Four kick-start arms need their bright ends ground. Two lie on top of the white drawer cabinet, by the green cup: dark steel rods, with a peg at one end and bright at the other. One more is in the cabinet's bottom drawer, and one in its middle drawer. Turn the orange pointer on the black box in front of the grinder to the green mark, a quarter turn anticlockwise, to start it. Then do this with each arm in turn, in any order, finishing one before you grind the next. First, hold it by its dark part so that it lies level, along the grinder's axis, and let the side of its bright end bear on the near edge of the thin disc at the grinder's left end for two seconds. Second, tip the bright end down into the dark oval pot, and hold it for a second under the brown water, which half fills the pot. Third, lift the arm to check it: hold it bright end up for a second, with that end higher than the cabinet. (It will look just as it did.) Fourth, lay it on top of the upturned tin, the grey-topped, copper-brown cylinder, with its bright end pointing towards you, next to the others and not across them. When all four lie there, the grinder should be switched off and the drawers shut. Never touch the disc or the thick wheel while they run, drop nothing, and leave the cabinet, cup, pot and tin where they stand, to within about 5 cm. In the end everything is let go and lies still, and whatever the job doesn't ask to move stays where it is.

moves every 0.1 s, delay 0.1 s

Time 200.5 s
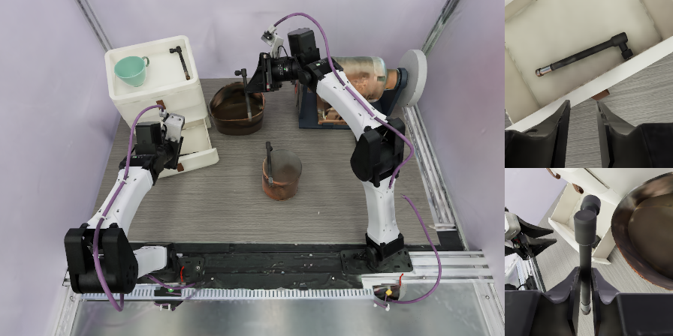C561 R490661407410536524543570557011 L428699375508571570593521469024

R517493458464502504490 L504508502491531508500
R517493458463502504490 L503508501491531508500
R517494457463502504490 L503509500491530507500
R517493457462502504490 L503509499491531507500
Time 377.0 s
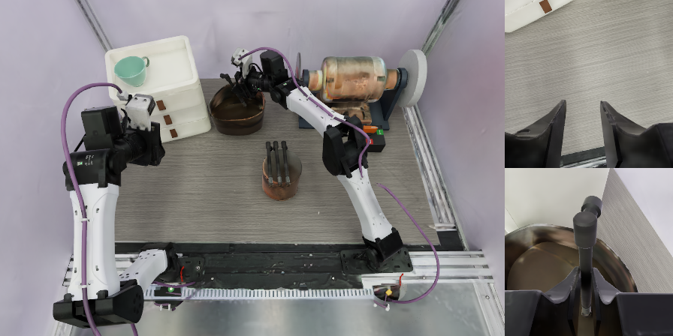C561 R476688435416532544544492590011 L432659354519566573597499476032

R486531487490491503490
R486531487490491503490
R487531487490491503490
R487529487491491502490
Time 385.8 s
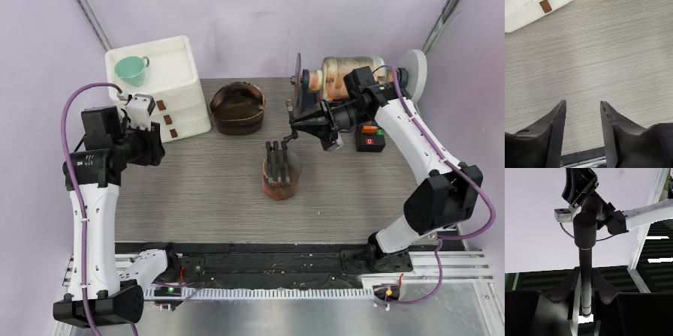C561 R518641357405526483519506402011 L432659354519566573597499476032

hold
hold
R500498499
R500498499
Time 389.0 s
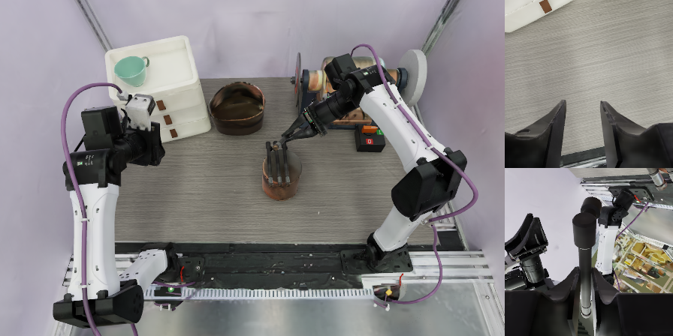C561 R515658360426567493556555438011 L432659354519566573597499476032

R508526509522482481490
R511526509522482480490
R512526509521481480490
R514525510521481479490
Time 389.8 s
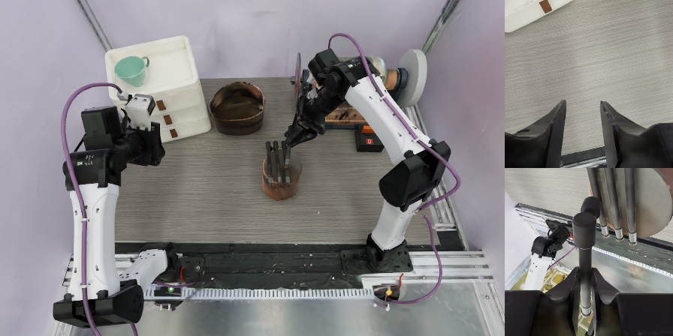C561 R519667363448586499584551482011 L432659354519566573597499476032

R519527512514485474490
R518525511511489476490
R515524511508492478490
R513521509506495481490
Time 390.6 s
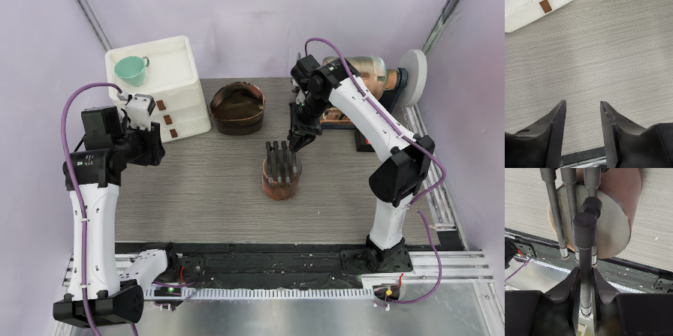C561 R522676365469595503595531500011 L432659354519566573597499476032

R508517506503497485490
R509514506503498487490
R510510506503499489490
R510507506503499491490
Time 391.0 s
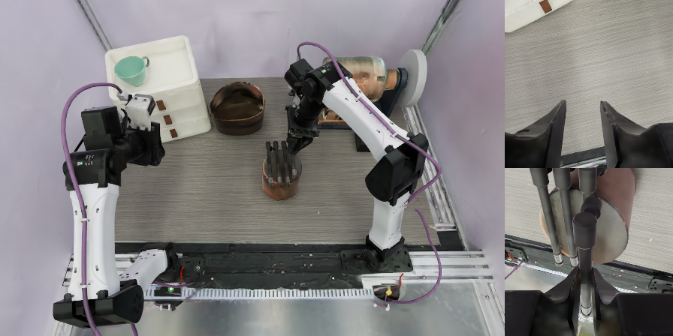C561 R521679365474596503597526501011 L432659354519566573597499476032

R510506506503499491490
R510506506503499491490
R509506506503499491490
R509506505502499492490
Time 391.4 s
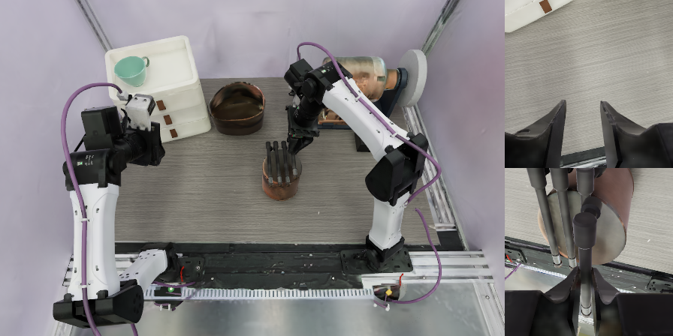C561 R522679365476597503597524501011 L432659354519566573597499476032

R507504504502499493490
R505502503502499495490
R503499502502499497490
R502499501
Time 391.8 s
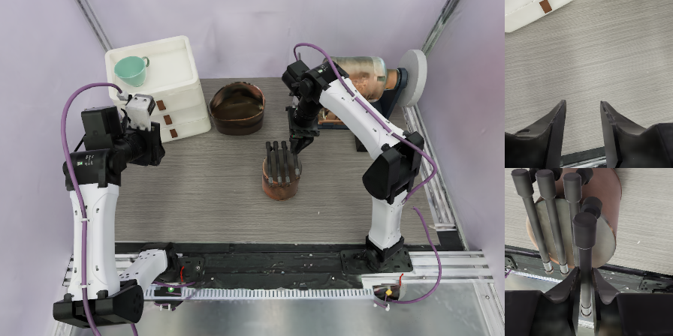C561 R523680366482598505598518503011 L432659354519566573597499476032

hold
hold
hold
hold
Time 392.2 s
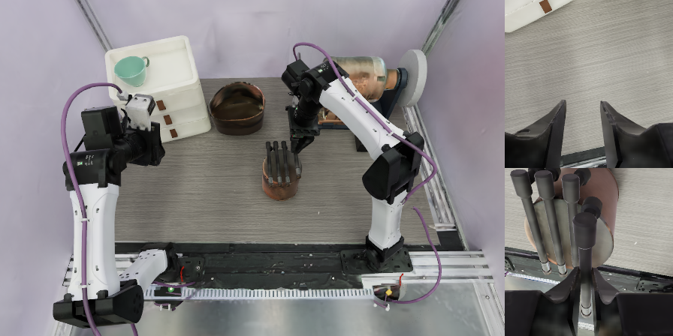C561 R524680366482598505598518503011 L432659354519566573597499476032

hold
hold
hold
hold
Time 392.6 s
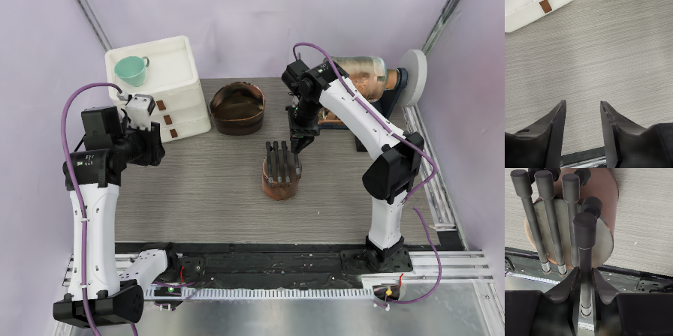C561 R524680366482598505598518503011 L432659354519566573597499476032

hold
hold
hold
hold
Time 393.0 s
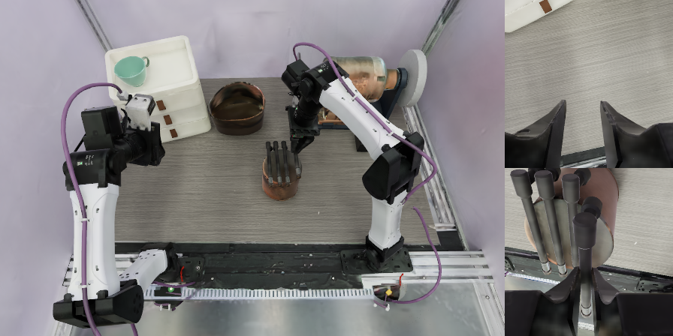C561 R524680366482598505598518503011 L432659354519566573597499476032

hold
hold
hold
hold
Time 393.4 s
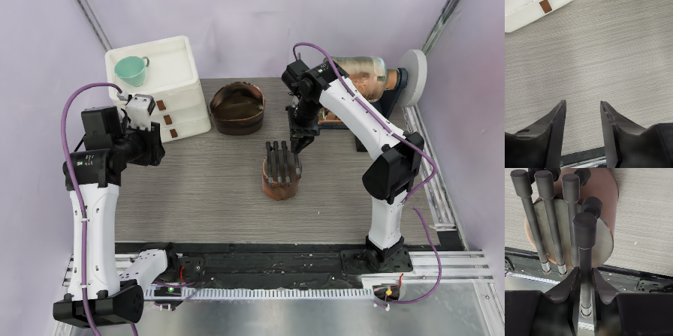C561 R524680366482598505598518503011 L432659354519566573597499476032

hold
hold
hold
hold
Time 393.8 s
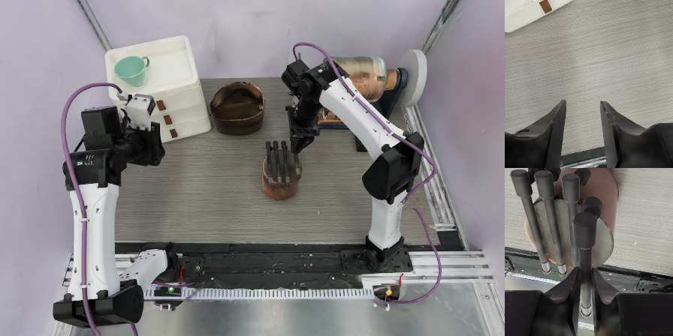C561 R524680366482598505598518503011 L432659354519566573597499476032

hold
hold
hold
hold
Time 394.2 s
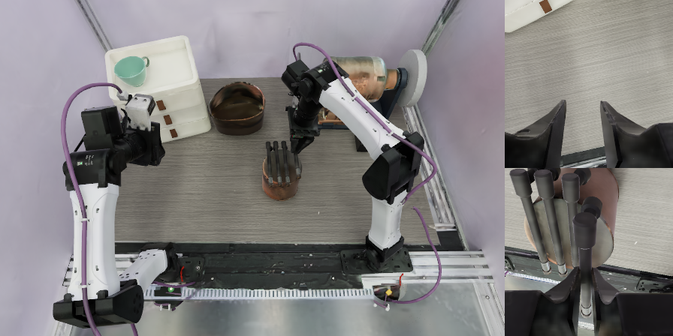C561 R524680366482598505598518503011 L432659354519566573597499476032

hold
hold
hold
hold
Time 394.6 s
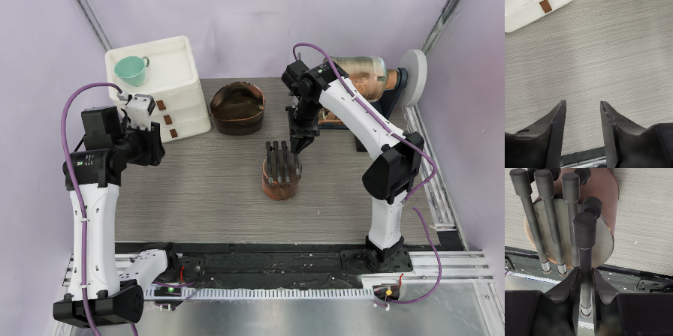C561 R524680366482598505598518503011 L432659354519566573597499476032

hold
hold
hold
hold
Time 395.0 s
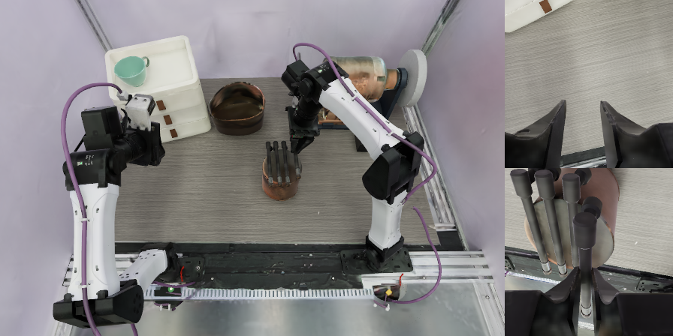C561 R523680366482598505598518503011 L432659354519566573597499476032

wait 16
R499509501501501501490
R499517502503501502490
R499516502503501502490
R498510503505501503490
R497504505506501504490
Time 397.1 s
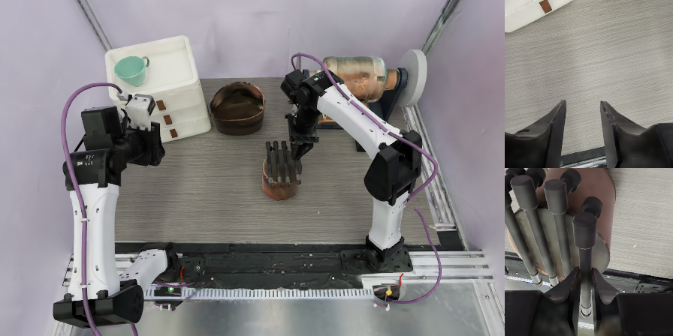C561 R524688365484599502599516503011 L432659354519566573597499476032

R498502504506501503490
R499503502504501502490
R498502503504501502490
R499503503503501502490
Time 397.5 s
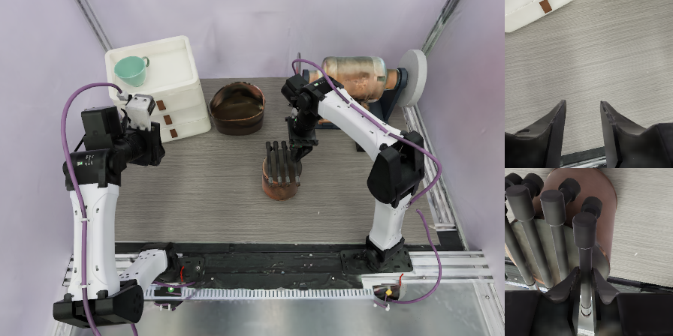C561 R524692365482598504598518503011 L432659354519566573597499476032

R499499503503501502490
R499498502503501502490
R499499501503501501490
R499502500
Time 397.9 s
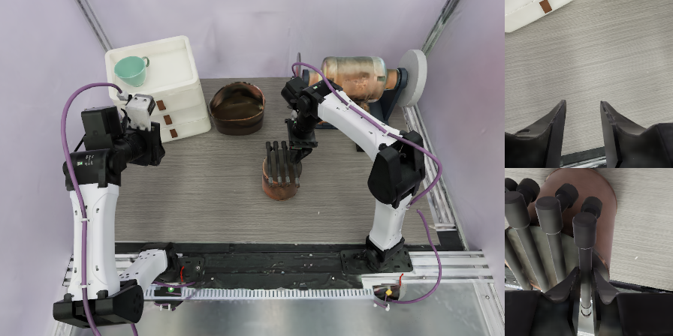C561 R524693365482598505598518503011 L432659354519566573597499476032

R499502501
R500502501
R500502501
R500502501
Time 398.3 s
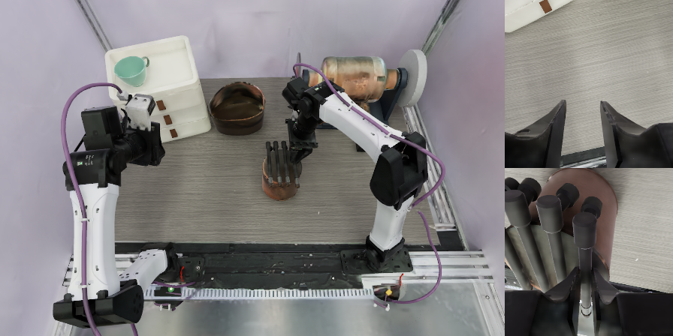C561 R524693365481598506598519504011 L432659354519566573597499476032

R500502501
R500503501
R500502501
R500502501
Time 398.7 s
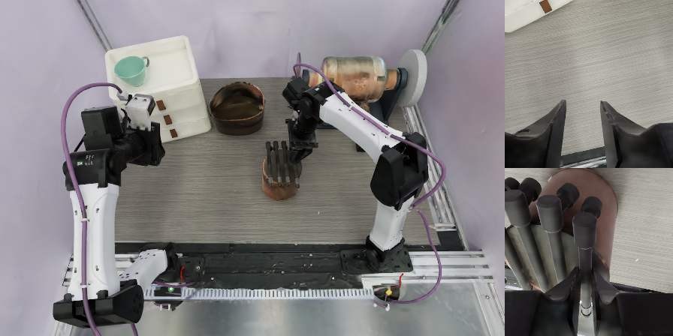C561 R524693365481598507598519503011 L432659354519566573597499476032

R500502501
R500502501
R500502501
R500502501
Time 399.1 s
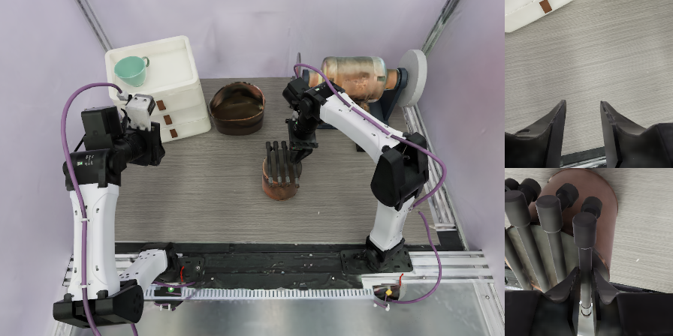C561 R524693365481598507598519503011 L432659354519566573597499476032

R500502501
R500502501
R500502501
R500502501
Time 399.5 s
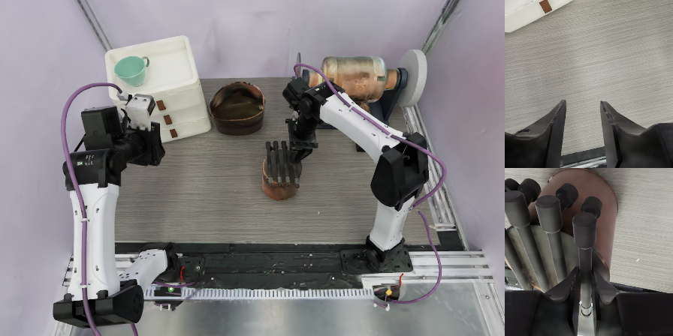C561 R524693365481598507598519502011 L432659354519566573597499476032

R500502501
R500502501
R500502500
hold
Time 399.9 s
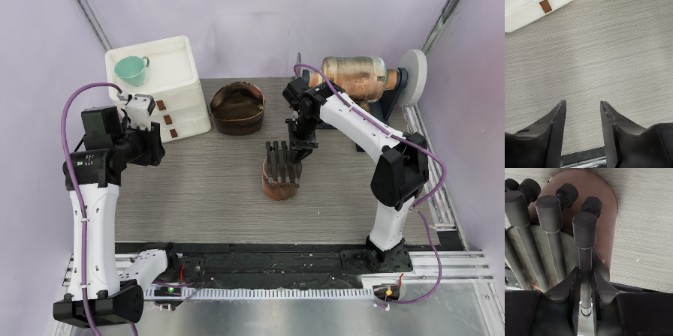C561 R524693365481598507598519502011 L432659354519566573597499476032

hold
hold
hold
hold
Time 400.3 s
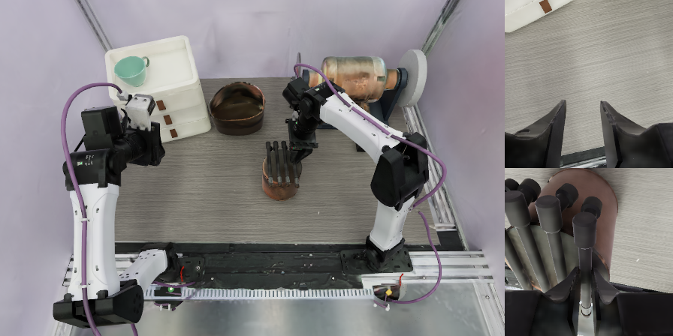C561 R524693365481598507598519502011 L432659354519566573597499476032

hold
hold
hold
hold
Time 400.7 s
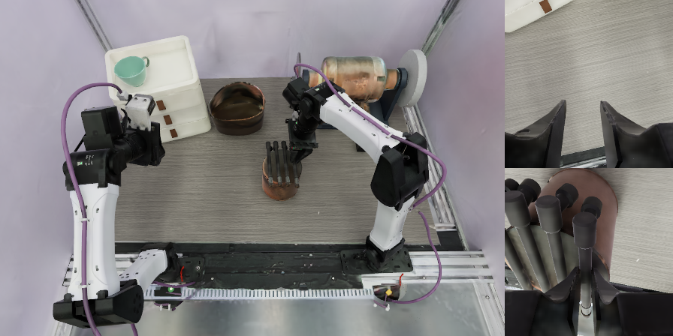C561 R524693365481598507598519502011 L432659354519566573597499476032

hold
hold
hold
hold
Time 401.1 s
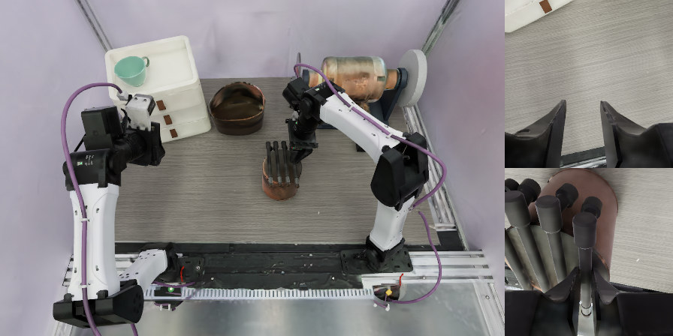C561 R524693365481598507598519502011 L432659354519566573597499476032

hold
hold
hold
hold
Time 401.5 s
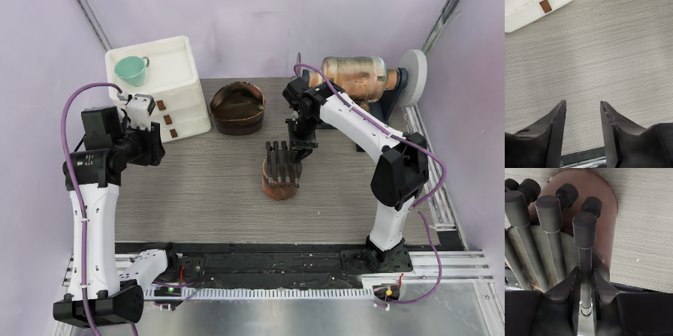C561 R524693365481598507598519502011 L432659354519566573597499476032

hold
hold
hold
hold
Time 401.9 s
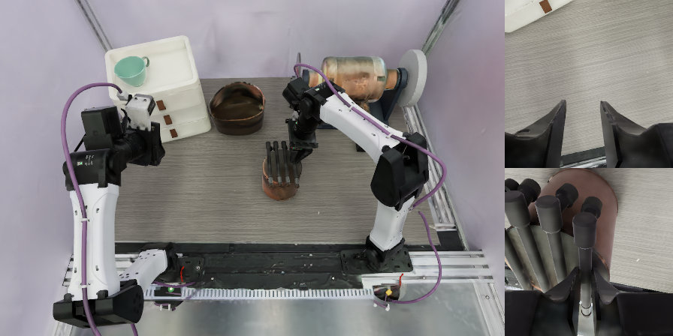C561 R524693365481598507598519502011 L432659354519566573597499476032

hold
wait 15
R500501500500500500514
R501500500500500500508
R501500499500500500507
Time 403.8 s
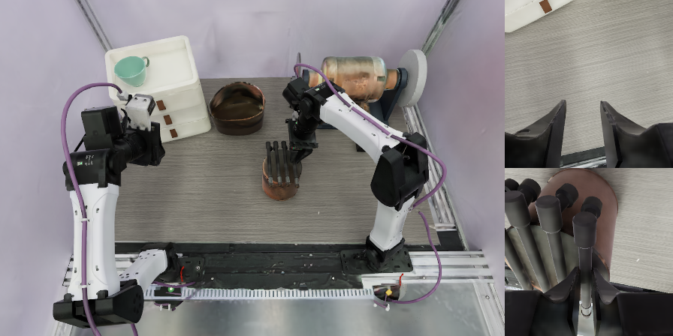C561 R523692365479598507598521502020 L432659354519566573597499476032

R505502499
R506494497
R507487495498499499500
R508476496499498503500
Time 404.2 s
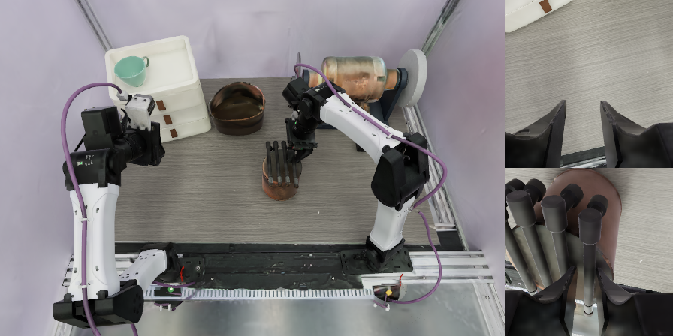C561 R523692365479598507598521502019 L432659354519566573597499476032

R508466496499497506500
R512460501502493509500
R516457505504490512500
R525466509507484509526
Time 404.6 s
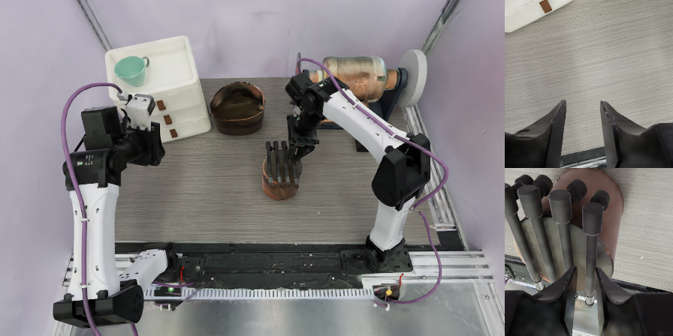C561 R525687367474596508597526503019 L432659354519566573597499476032

R531475513509479506526
R535486516511474502519
R538492519512471500500
R540496521513470498500
